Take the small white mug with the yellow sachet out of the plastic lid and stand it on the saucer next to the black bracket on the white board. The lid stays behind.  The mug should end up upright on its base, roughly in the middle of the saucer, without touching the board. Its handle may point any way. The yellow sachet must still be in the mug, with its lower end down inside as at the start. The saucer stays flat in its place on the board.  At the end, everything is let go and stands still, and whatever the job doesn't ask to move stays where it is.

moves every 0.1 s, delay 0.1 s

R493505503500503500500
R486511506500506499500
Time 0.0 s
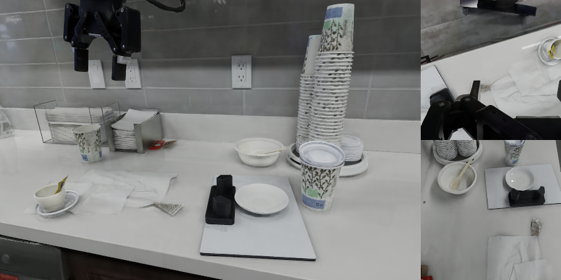C521 R454516359482598496415487552088e364441301

R475518511499513498500
R467523516500519496500
R471518513501516496500
R468518512502518495500
R467519511502520495500
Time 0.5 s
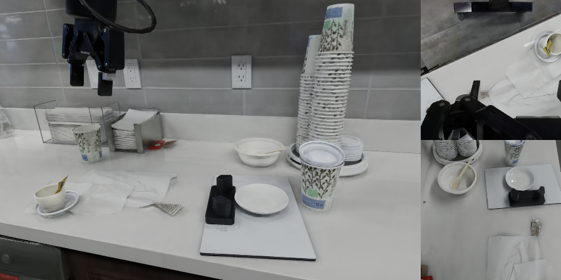C521 R446523363482598495424490564088e361441299

R470517510502518495500
R467520511501520495500
R465522512501522495500
R470519510502520495500
R469521510502521495500
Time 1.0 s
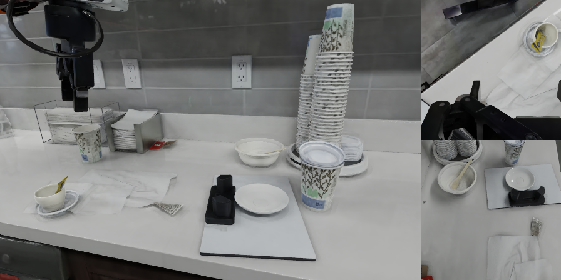C521 R435530368485599497440493579088e355443295

R467522511501522495500
R471519509501519495500
R469520510501520495500
R468522511501522494500
R473519509502520495500
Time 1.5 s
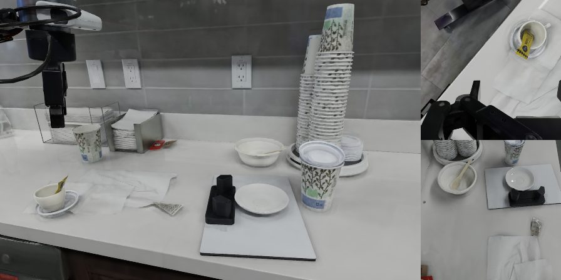C521 R424538373489599499459497591088e349444292

R471521509501521495500
R470523510501523495500
R474519508501520495500
R475524508501521495500
R477526507501521495500
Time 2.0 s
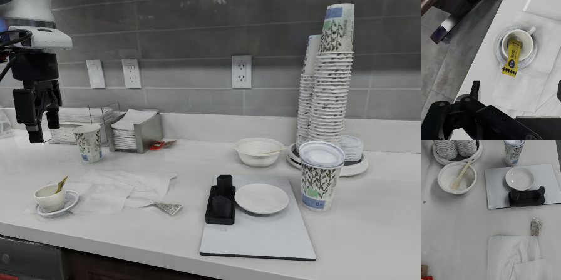C521 R413547378493600499483499598088e344445291

R480524506501520495500
R485524504501519495500
R489522503501517496500
R493519502501516496500
R495517502501514497500
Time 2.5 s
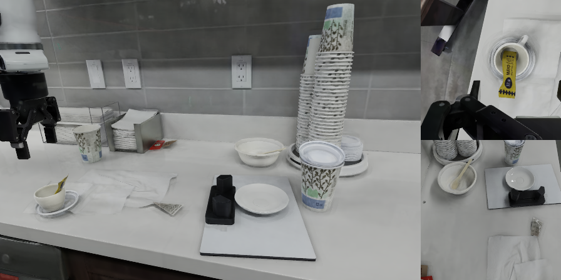C521 R405556381497600499504501600088e341446292

R498511502501510497500
R500510502501508498500
R501510502501506498500
R501511502501506499500
R501512502501506499500
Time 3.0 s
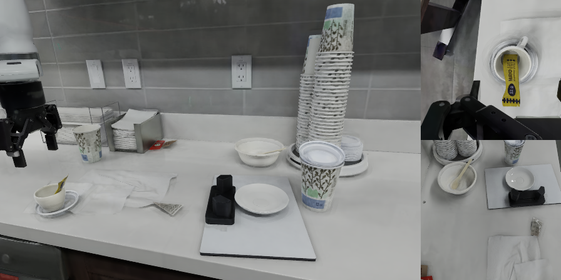C521 R404560381500600499514501599088e340446293

R501512502501505499500
R501511502501505499500
R501508502501504499500
R501505502501503500500
R501503502
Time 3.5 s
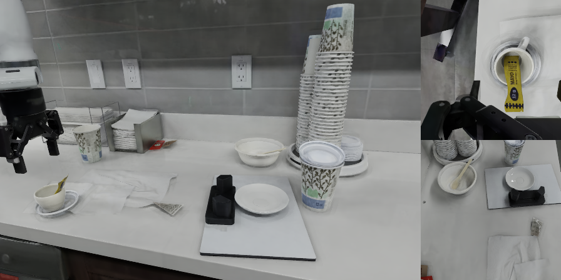C521 R404563381500600499518501598088e340446294

R502502503
R502502503
R502502503
R501502502
R501502501
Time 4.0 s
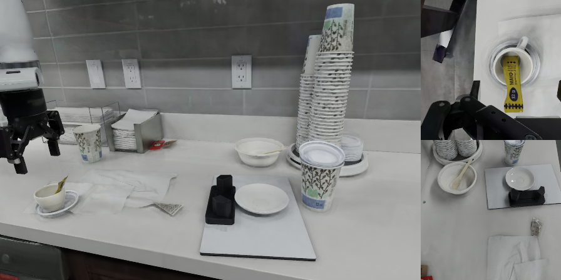C521 R404564381500600500519500598088e341446295

hold
hold
hold
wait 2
R499513501
R499527503
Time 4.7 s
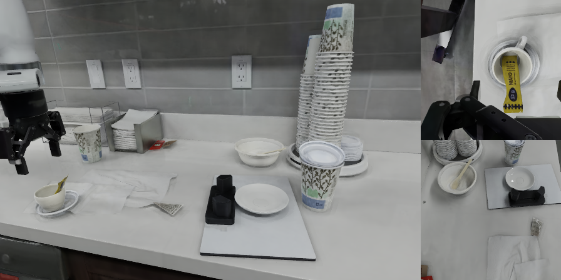C521 R404564382500600500520499598088e341445296

R499526502
R498531502
R499529502
R500528502
R500526502
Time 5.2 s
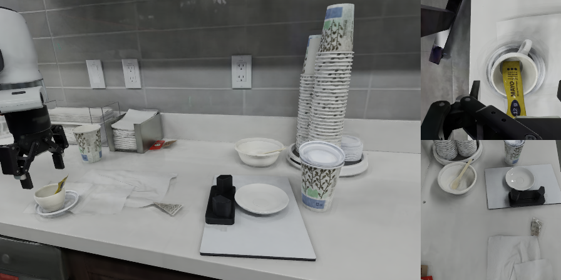C521 R404574382501600501520499598088e346443301

R500521502
R500517502
R500514501
R500512501
R500511500
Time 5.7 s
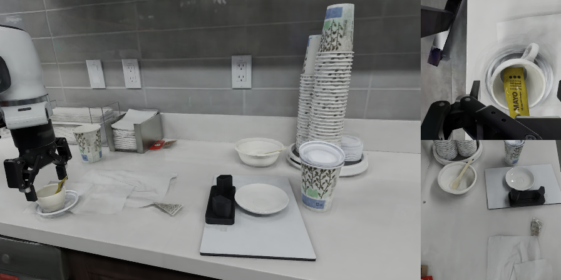C521 R404581382500600501520499598088e351442307

R500511500
R500511500
R500508500
R500505500
R500503500
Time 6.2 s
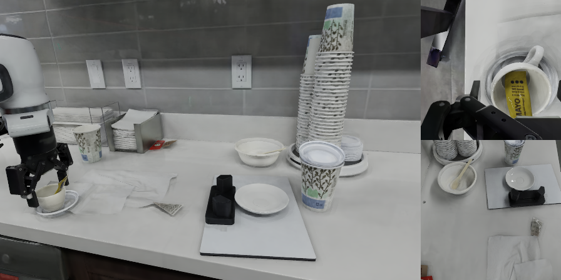C521 R404585382500600501520499598088e354441310

hold
hold
hold
hold
R501500500500500499460
R501500500500500499460
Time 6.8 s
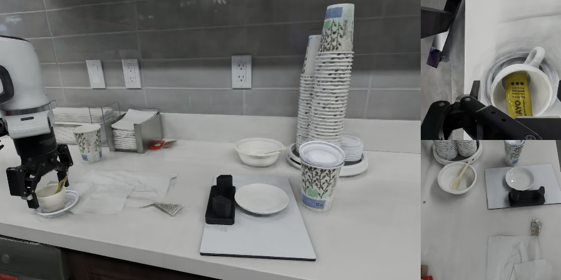C521 R404585382500600501520499598086e355441311

R501500500500500499460
R501500499499500500460
R501500499499499500460
R501500499499499500460
R500500499500500500460
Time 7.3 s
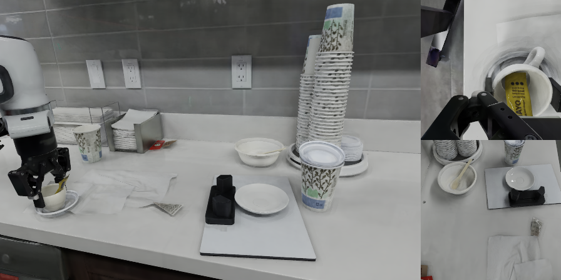C521 R404585383501600501520499598063e354441311

R500500499500500500460
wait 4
R500487499
R500474500
R504452499
R508432500
R521434501
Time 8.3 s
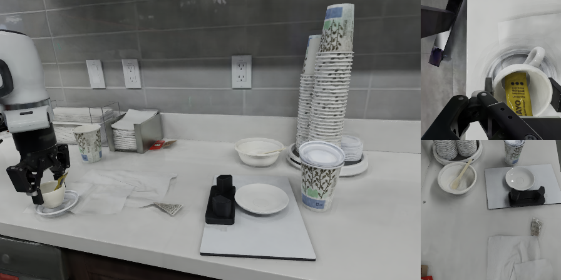C521 R405581382500600499520501598063e352442308

R532444499
R540459497
R530474497
R533485499499497503490
R536491501499497503490
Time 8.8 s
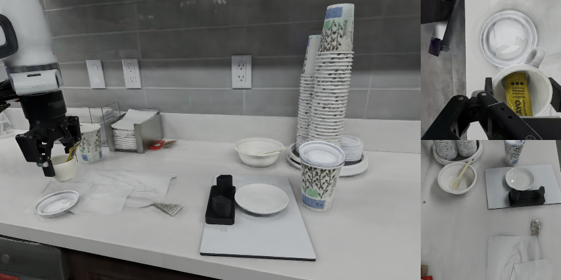C521 R416565381503600501522498597063e346443302

R543494502499497503490
R536496503499497503490
R539496505500497503490
R542496506500496503490
R548496506500496502490
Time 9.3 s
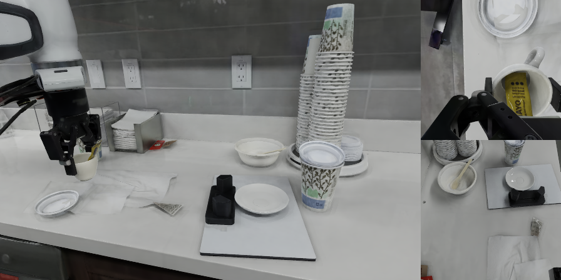C521 R429564379503600500523500597063e353442307

R541496506500497502490
R543497506500497502490
R544497507501497502490
R549496507501496502490
R542496506501496501490
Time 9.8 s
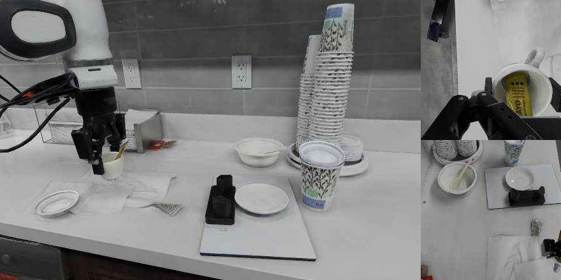C521 R444564379502600500523500597063e363441313

R544497506501496501490
R545497506500497501490
R550496506500497501490
R542496506500497501490
R544496505500497502490
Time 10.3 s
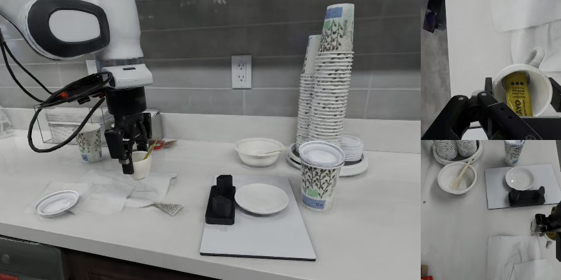C521 R460564379502600500523500597063e373442318

R545496505500496502490
R549495504500496502490
R541494504500496502490
R542495503500497502490
R543494504499497502490
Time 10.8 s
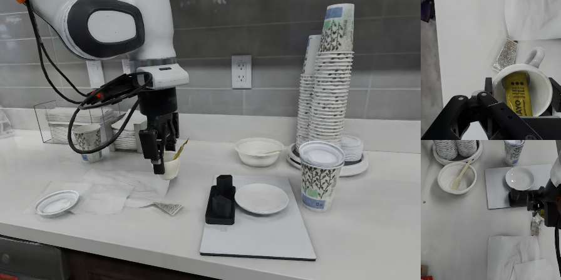C521 R475565378503600501522499597063e384444322

R548494504499496502490
R540494504499496503490
R542494504500496503490
R544495504500497502490
R549494504500497502490
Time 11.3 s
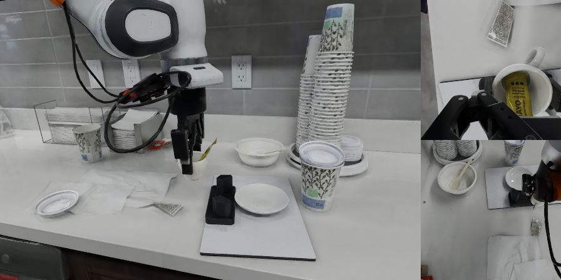C521 R490565377502600500522499597063e394448326

R540494505500497502490
R542494506500496503490
R544494506500496503490
R548493507500496502490
R541493507501497502490
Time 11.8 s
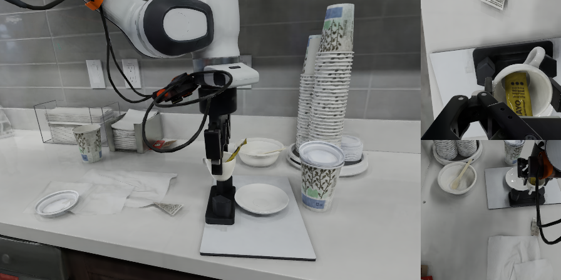C521 R505565376502600499522500597063e404454329

R539500507501497502490
R535506508501496502490
R532508508501496503490
R528508509501496503490
R521504509502497503490
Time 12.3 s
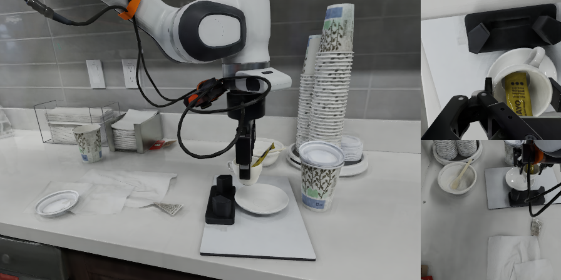C521 R518568375503600499522501597063e413461332

R514503510502497502490
R508502510502497502490
R504502510502497502490
R503501510502496502490
R503501510502497502490
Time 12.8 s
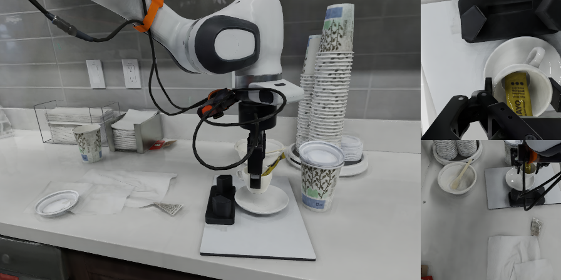C521 R522574375502600498522502597063e418466334

R503501509503497501490
R503501509503497501490
R504500509503497501490
R504497510503497500490
R505494511503497500490
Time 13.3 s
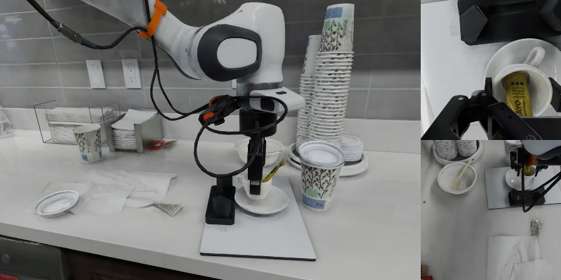C521 R522577375500600497522503597063e419467334

R504492511503497500490
R504492511503497500490
R504492511503497500490
R503492511503497500490
R503493509503497500490
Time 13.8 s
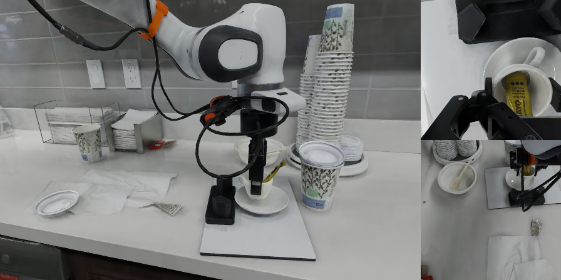C521 R523577376500600498522502598063e420468334

R501495506
R499498503
hold
R498501499
R498501499
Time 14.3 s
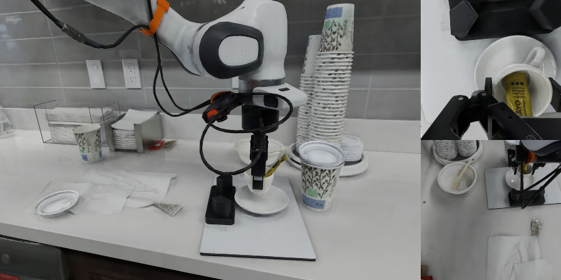C521 R524575378501600501519499598063e420468335

R499500498
R499499499
hold
hold
hold
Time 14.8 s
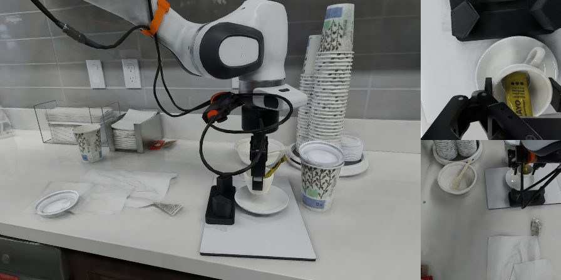C521 R524575378500600500519500598063e420468335

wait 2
R502506502
R505511503
R507514504
R508514505
R508514504
R507512504
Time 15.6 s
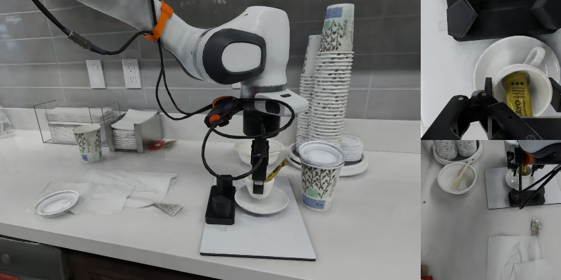C521 R524578378499600500519500598063e421470335

R506511503
R505511503
R505511503
R505508503
R506506503
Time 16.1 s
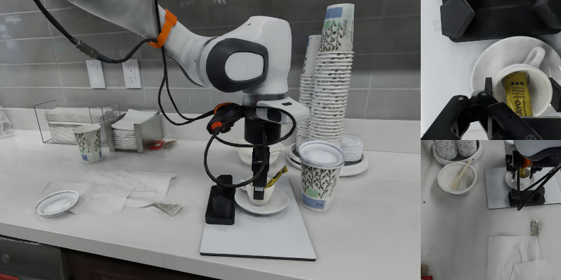C521 R524582378498600500519501598063e423472336

R506503503
R507502503501500497490
R506502503501500497490
R506502503
R505503502
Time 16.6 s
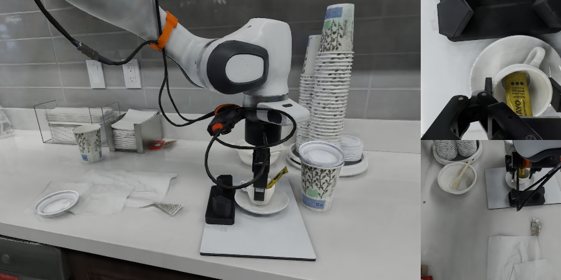C521 R525583379499600500519500598063e423473336

R503502501
hold
hold
hold
R499501499
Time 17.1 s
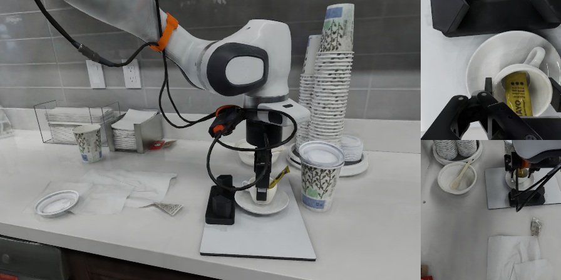C521 R526583379501600501519499598063e423473337

R499501499
R499501499
R499501499
R499501499
R499501499
R498501499
R498501499500500500526
R498501499500500500526
R498501499500500500526
R499500499500500500518
R499499500500500500508
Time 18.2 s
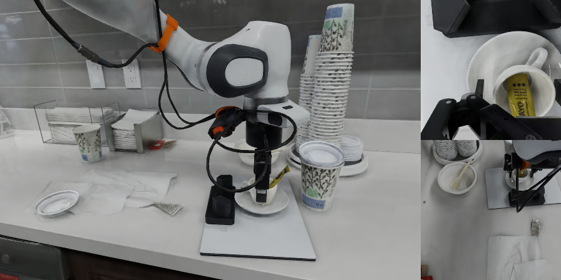C521 R526584379501600500519500598088e423473337

R500498501
R500498501
R500498501
R500498500
R500498500
R500498500
R500498500
R500483500
R500467500
R500448500
R497434499
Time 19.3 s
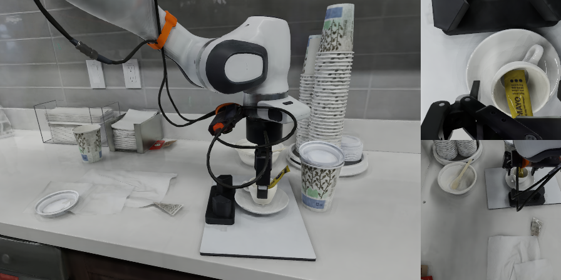C521 R527580379502600501519499598088e422472336

R495434498
R494440498
R494462498499500503500
R495482498499500503500
R496496498499500503500
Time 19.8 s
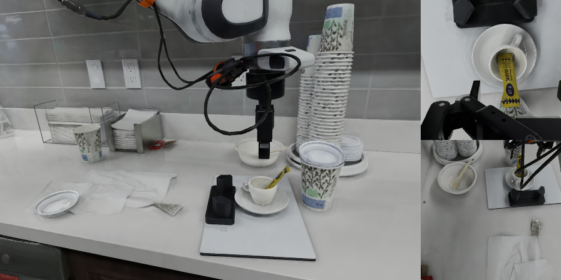C521 R527558380503600502519498598088e417465334

R497503498498500503500
R497503498498500503500
R497503499499500503500
R499502499
R502501500
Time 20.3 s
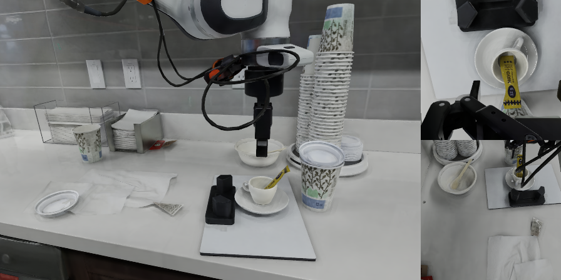C521 R525558379501600501519499598088e417465334

R503501501
R503500501
R502500501
hold
hold
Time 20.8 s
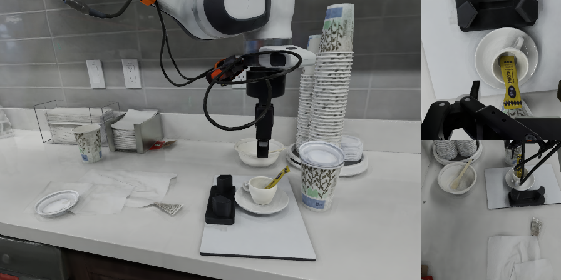C521 R526558379500600500519500598088e418466334

hold
hold
hold
hold
hold
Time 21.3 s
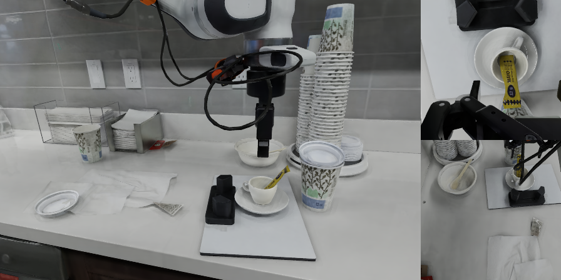C521 R526558379500600501519499598088e418466335

hold
hold
hold
hold
hold
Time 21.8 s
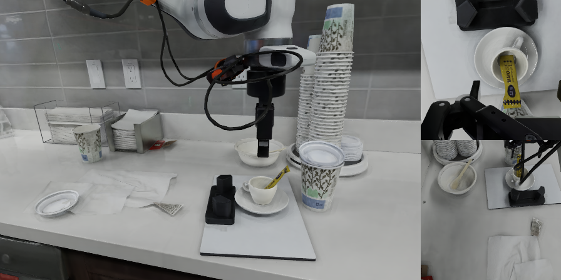C521 R526558379500600501519499598088e418466335

hold
hold
hold
hold
hold
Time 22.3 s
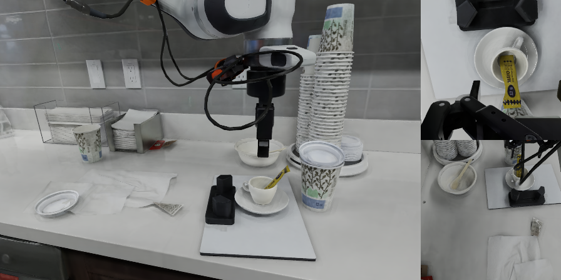C521 R526558379500600501519499598088e418466335

done
